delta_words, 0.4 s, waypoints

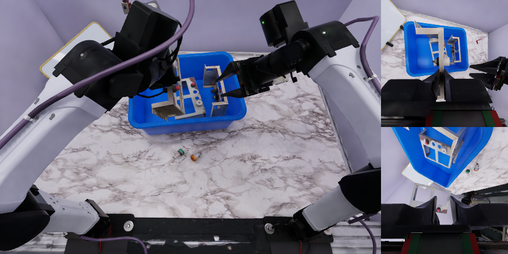R 98 441 355, -46 84 29, 30 45 -84, 39. L -52 392 355, 14 59 80, 96 -27 3, 11. Camera 715, 1 89 47, 100 -1 0

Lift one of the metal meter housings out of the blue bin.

R left 4 up 4 near 4 ccw 1 close 1 L right 43 down 41 near 40 tipaway 14 ccw 2 tipright 20 close 11
